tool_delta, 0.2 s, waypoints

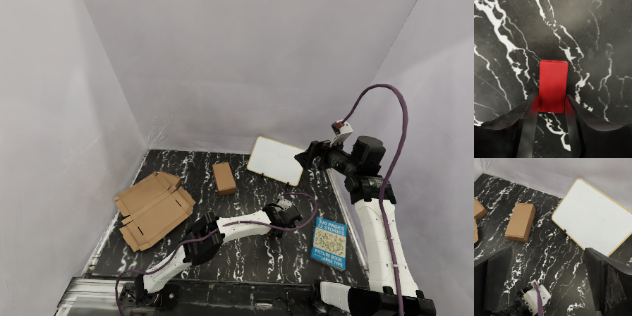R 266 478 477, -44 23 87, 90 14 42, 89. L 184 850 361, 18 85 49, 91 4 -41, 29. Camera 887, 2 73 68, 100 -3 0

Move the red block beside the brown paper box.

R500500500 L529485440499504495489
